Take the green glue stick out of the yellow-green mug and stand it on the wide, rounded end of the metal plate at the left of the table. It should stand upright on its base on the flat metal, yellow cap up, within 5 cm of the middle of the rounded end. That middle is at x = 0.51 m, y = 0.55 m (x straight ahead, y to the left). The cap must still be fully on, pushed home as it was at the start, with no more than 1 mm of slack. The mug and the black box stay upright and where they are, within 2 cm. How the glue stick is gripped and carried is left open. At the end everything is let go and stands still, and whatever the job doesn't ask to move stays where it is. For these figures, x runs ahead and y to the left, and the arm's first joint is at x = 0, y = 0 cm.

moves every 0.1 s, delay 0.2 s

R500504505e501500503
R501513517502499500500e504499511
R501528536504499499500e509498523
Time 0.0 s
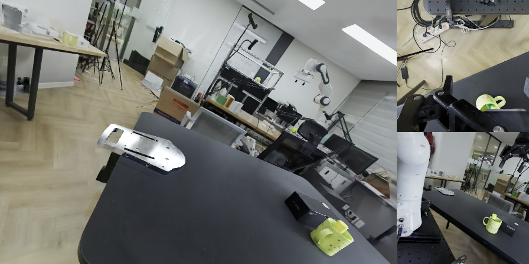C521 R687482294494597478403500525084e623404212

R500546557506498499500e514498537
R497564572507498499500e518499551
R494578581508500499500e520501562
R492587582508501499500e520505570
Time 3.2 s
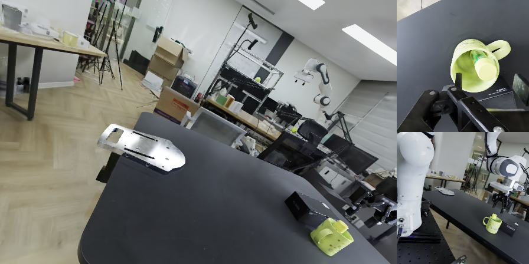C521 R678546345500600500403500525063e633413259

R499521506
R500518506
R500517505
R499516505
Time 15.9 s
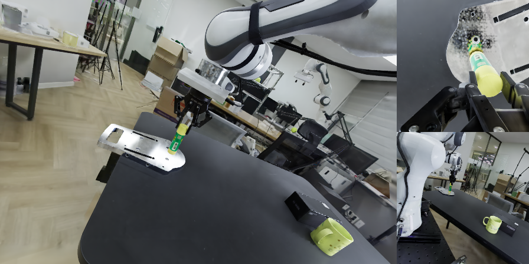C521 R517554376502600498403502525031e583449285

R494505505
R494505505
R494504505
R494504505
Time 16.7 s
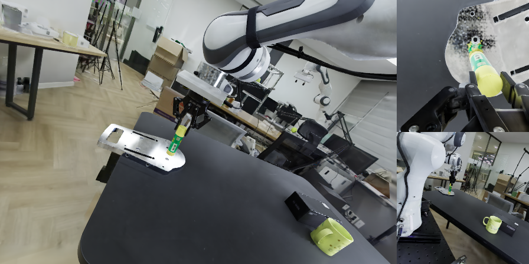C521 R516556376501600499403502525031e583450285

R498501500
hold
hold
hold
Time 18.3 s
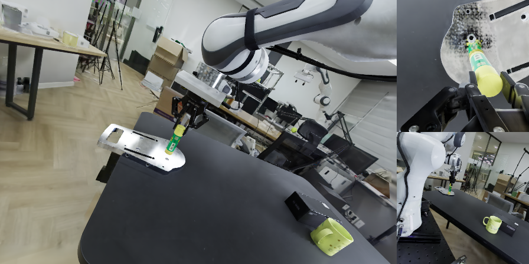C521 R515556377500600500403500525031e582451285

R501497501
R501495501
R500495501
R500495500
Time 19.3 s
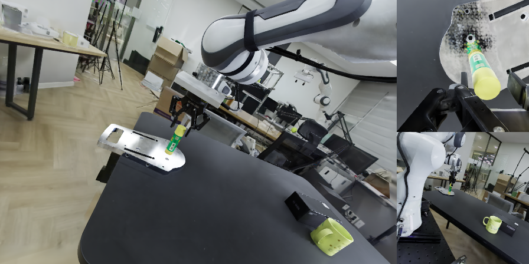C521 R515557377500600500403500525051e582451286

R502472498499500499530
R502459497499500499522
R503450496498500499513
R503445495
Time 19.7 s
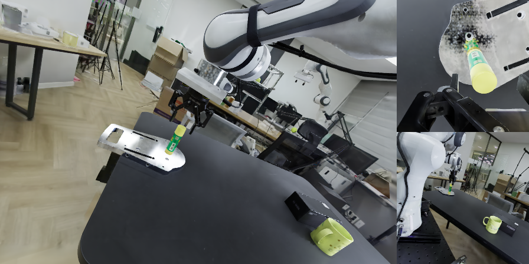C521 R515553378499600501403499525076e583449285

R502461495
R501479495
R501495495
R500504495
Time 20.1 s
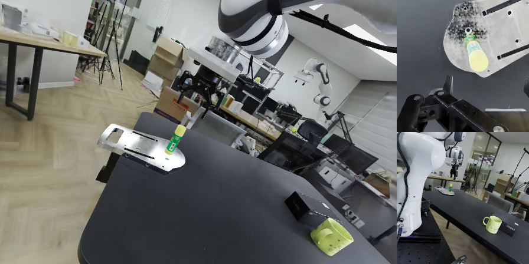C521 R515538378500600502403499525084e584444282

R500505495
R499505497
R498503498
R497502500
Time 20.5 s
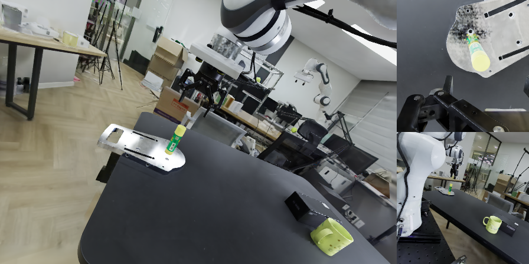C521 R516537377501600501403501525084e584443282

R497500501
R498499502
R499499502
hold
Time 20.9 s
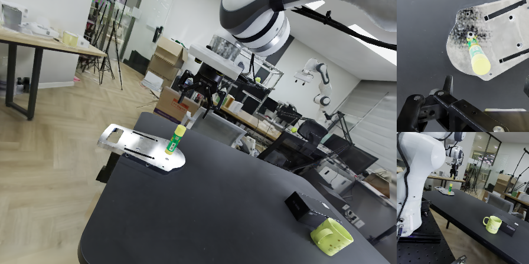C521 R515538377500600499403501526084e584444282

hold
hold
hold
hold
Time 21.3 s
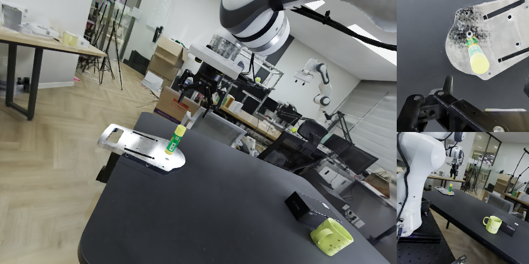C521 R515538377500600499403500526084e584444282

hold
hold
hold
hold
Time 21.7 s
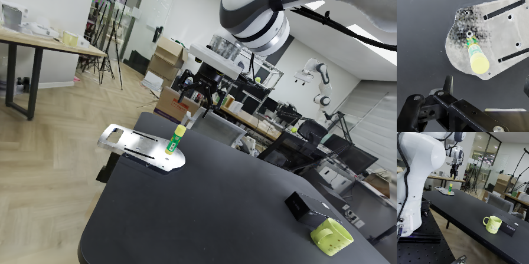C521 R515538377500600499403500525084e584444282

hold
hold
hold
hold
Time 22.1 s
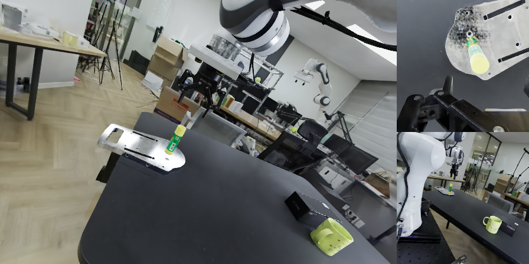C521 R515538377500600499403500525084e584444282

hold
hold
hold
hold
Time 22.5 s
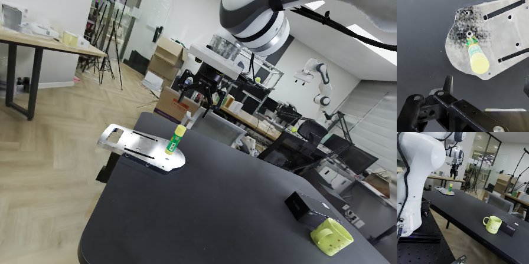C521 R515538377500600499403500525084e584444282

done
